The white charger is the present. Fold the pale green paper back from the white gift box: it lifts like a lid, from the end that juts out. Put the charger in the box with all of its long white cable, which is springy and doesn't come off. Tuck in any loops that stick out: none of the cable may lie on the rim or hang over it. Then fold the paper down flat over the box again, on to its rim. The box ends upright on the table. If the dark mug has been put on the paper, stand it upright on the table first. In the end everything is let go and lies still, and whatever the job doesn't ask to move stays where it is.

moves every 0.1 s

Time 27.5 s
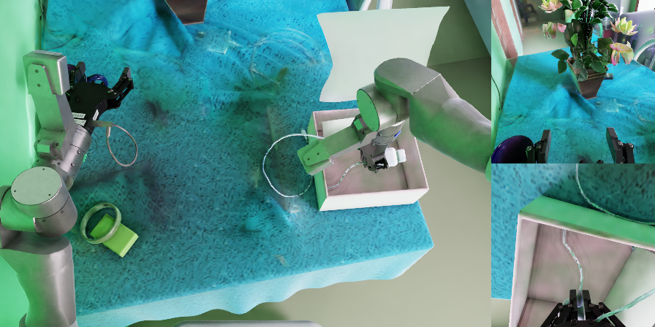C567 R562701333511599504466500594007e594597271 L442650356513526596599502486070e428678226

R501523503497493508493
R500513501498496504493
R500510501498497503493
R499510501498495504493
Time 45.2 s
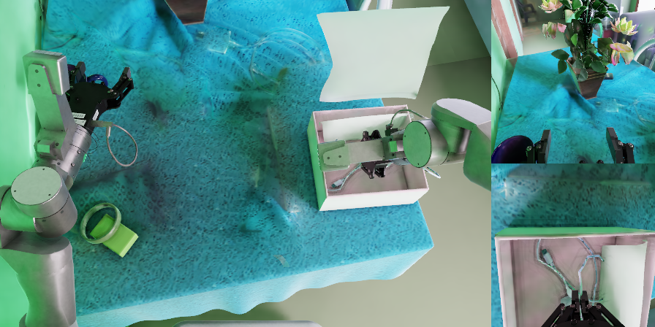C567 R557700334481594527490471595002e608594259 L442650356513526596599502486070e428678226

R491517495486490505498
R495510498493494502498e497518507
R496510499494495502498e498521505
R492511495491494504498
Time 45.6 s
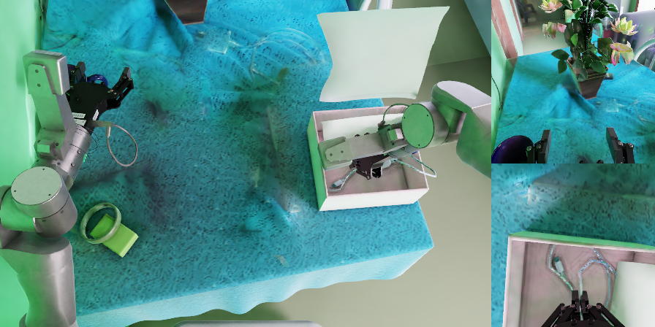C567 R555705332475596511480483596002e605600263 L442650356513526596599502486070e428678226

R494512497491495503498
R495507499495497502498
R496506499496497501498
R495506498495496502498e495513505
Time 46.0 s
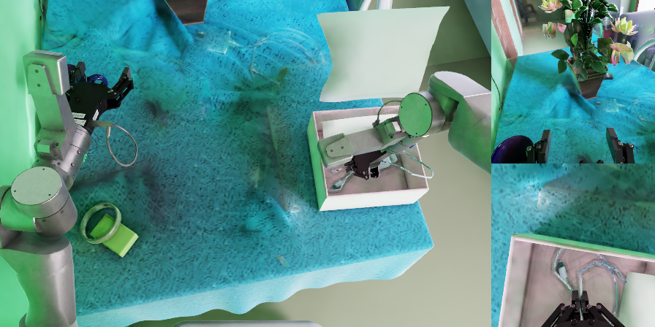C567 R553707332472596501474491596002e601604267 L442650356513526596599502486070e428678226

R495507498495496502498e493515506
R495508497495497502498
R494508497494496502498
R495505499496497502498
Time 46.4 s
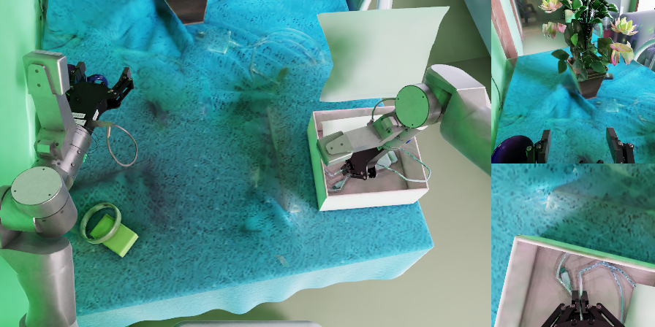C567 R552710331470595493469497595002e598608269 L442650356513526596599502486070e428678226

R498503500
hold
R498501499
R498501499
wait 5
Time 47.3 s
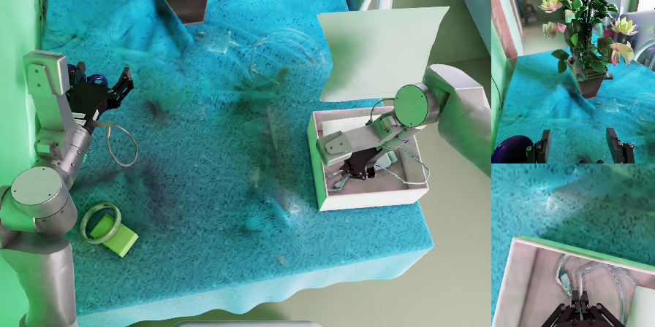C567 R551710331469595492468498595002e598609270 L442650356513526596599502486070e428678226

R497500504501508501498
R495499507503515503498
R496499506503517504498
R497499507503517505498
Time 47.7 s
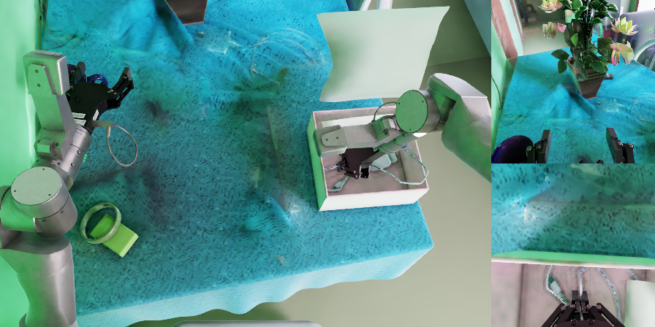C567 R549710334464593502489493599002e601609267 L442650356513526596599502486070e428678226

R496499508503516505498
R497500506502517504498
R498500503501510502498
R498500502501508502498
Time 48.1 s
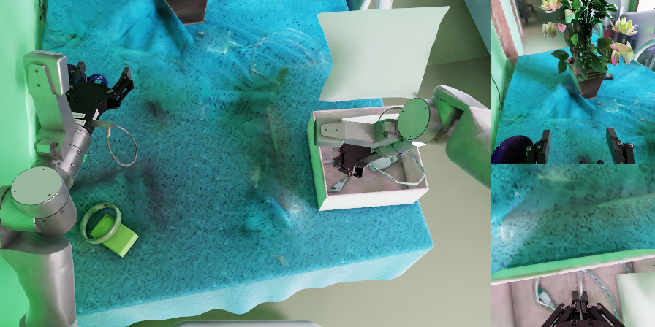C567 R547710336461591512509490599002e605610264 L442650356513526596599502486070e428678226

R497500505502512503498
R498500503502510503498
R498500503502510503498e508509492
R497500506502513503498
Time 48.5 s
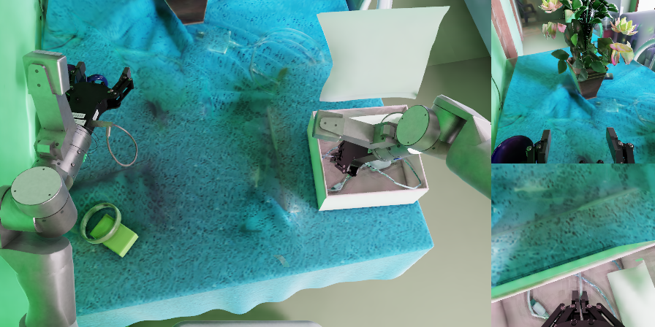C567 R546710338461590521523488597002e607612262 L442650356513526596599502486070e428678226

R497500503501511503498
R499500500501505502498
hold
hold
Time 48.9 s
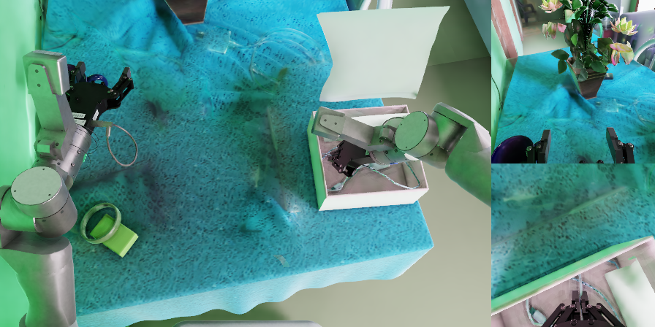C567 R545710339460588526533487594002e609614261 L442650356513526596599502486070e428678226

hold
hold
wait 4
R500500500500500500540
R500500500500500500540
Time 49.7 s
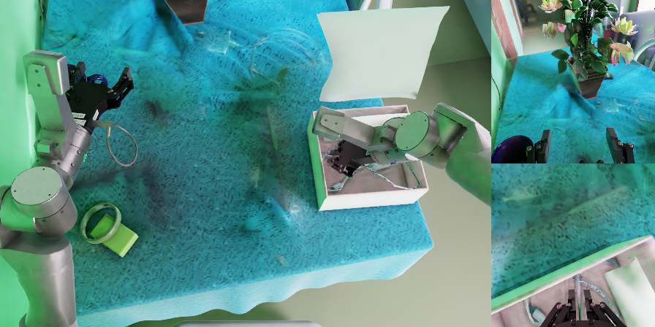C567 R546710339460588526533487594020e609614260 L442650356513526596599502486070e428678226

R500500500500500500536
R500500500500500500517
R500500500500500500506
hold
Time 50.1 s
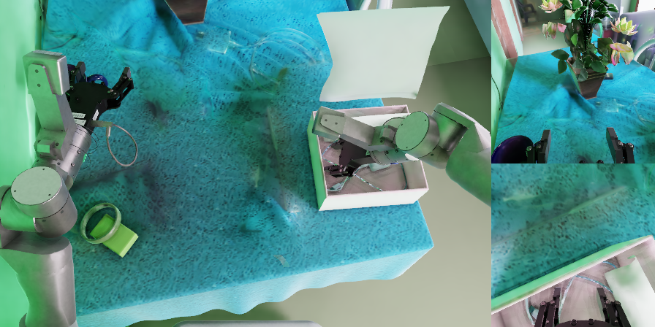C567 R546710339460588526533487594046e609613260 L442650356513526596599502486070e428678226

hold
hold
hold
R509480494
R517460488
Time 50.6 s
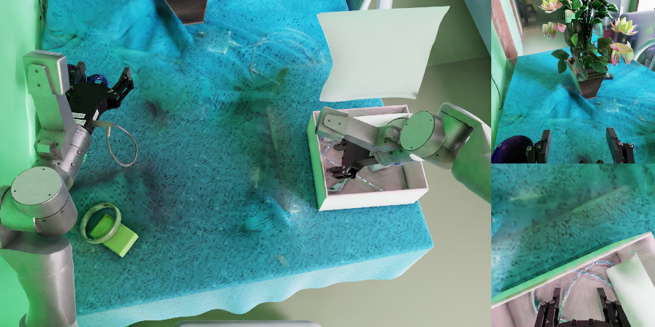C567 R548705337460588525533488594046e611611258 L442650356513526596599502486070e428678226

R523449490
R522448490501499499500
R518448497503497498500
R514447504504496498500e510489483
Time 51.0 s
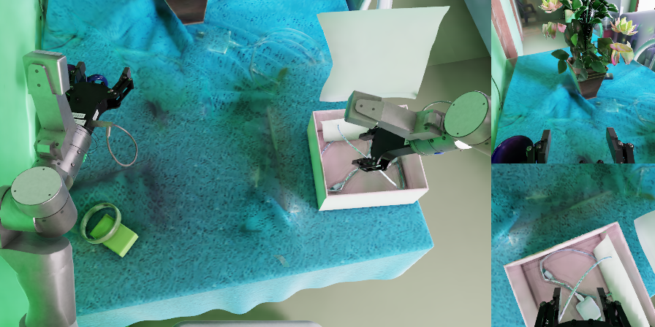C567 R556685333461589525529486595046e618603249 L442650356513526596599502486070e428678226

R510446511506494497500e505491491
R506445518508492497500
R505445521508491497500
R505445522508492496500
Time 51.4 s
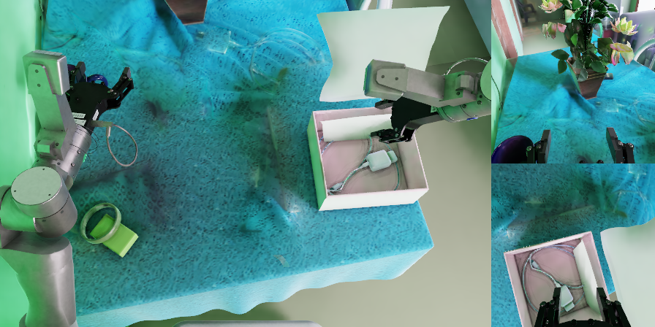C567 R558664339461588528517477596046e618599248 L442650356513526596599502486070e428678226

R505444521508492496500
R504444521508491496500
R504444522508491495500
R504445521507491495500
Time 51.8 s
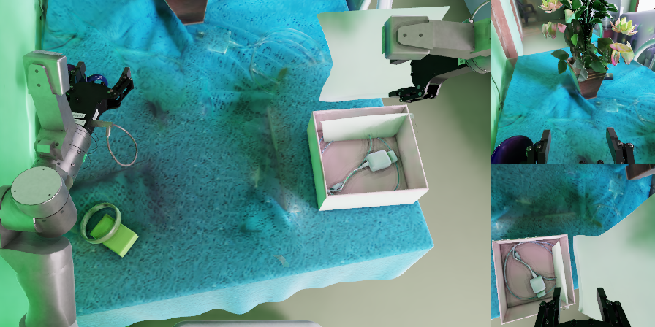C567 R560643347462587532502467594046e615591251 L442650356513526596599502486070e428678226

R504444521508491496500
R505444521508492496500
R503466513505496498500
R500488505
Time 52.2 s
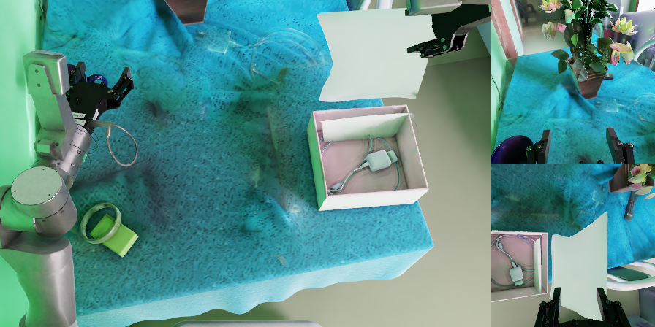C567 R561626353462586536493459591046e610586255 L442650356513526596599502486070e428678226

hold
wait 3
R500504515
R499507530
R498508528
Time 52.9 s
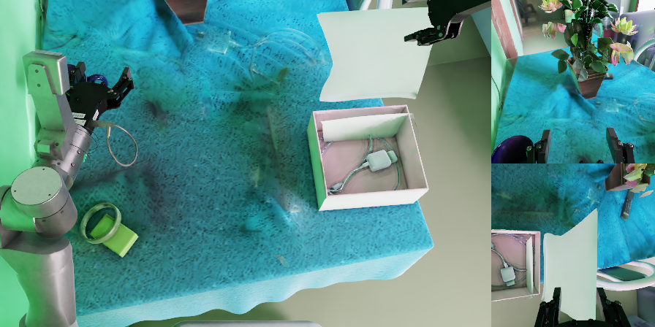C567 R561627360463585536493459591046e605586259 L442650356513526596599502486070e428678226

R498514525
R498519527
R497516519e481500516
R498518499e503498497
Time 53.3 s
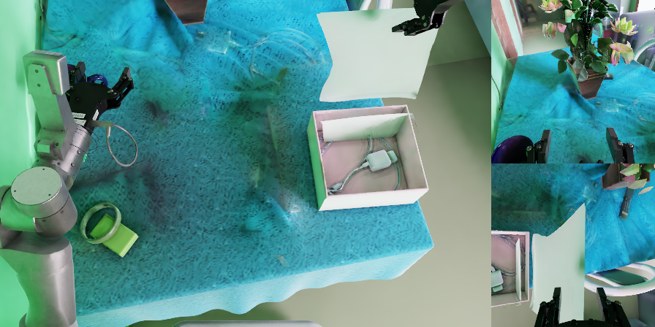C567 R560634368462585536493459591046e600587265 L442650356513526596599502486070e428678226

R503522485501501499500
R503516472502500500500
R503506465503500500500
R502499464504500500500
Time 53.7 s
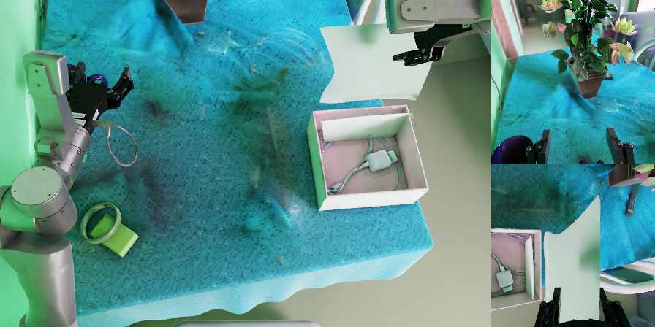C567 R561639357463584539494456589046e611588255 L442650356513526596599502486070e428678226

R502502464504499500500
R501504463504499500500
R502505465504500500500
R501507465504500501500
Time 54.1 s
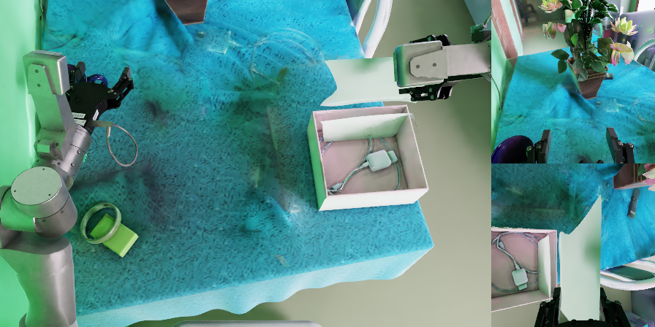C567 R562641343463582544494450587046e621592241 L442650356513526596599502486070e428678226

R501510465504499501500
R502512466504499500500
R502514468504500500500
R501516468504500501500
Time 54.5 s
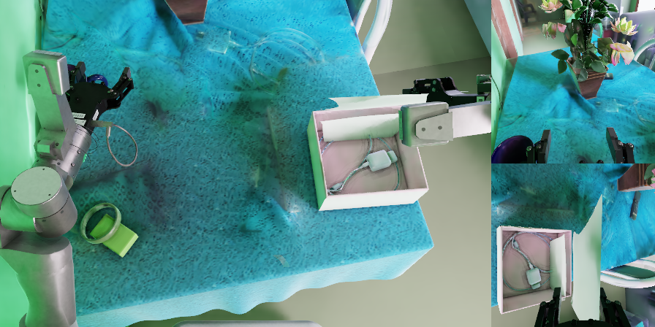C567 R563646330462579549493445583046e627599227 L442650356513526596599502486070e428678226

R501517469503500501500
R501520471503500501500
R501523472504500501500
R501525472504500501500
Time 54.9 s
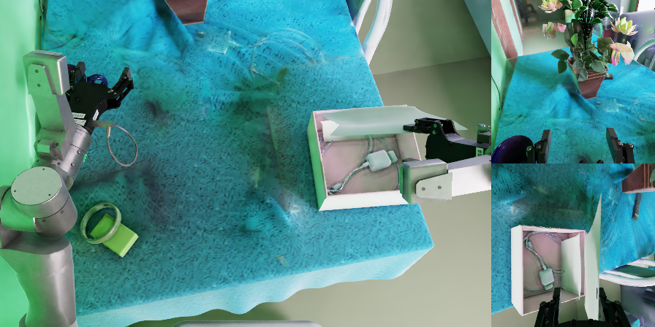C567 R564654319462575554494440580046e630608214 L442650356513526596599502486070e428678226

R500527474503500500500
R500530476503500500500
R500530477503500501500
R500532479503500501500
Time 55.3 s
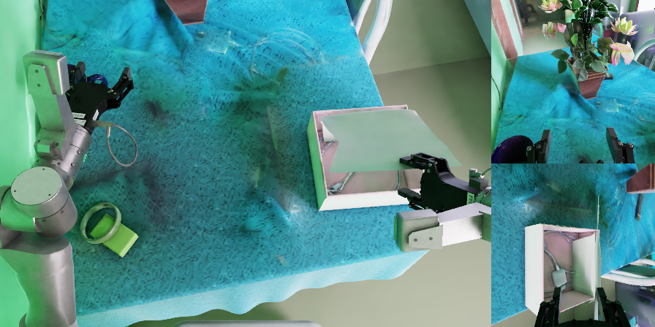C567 R565665311462571559494435575046e630615201 L442650356513526596599502486070e428678226

R500534481503500501500
R500535481502500501500e497496482
R500537485e499491491
R500541486499500500500
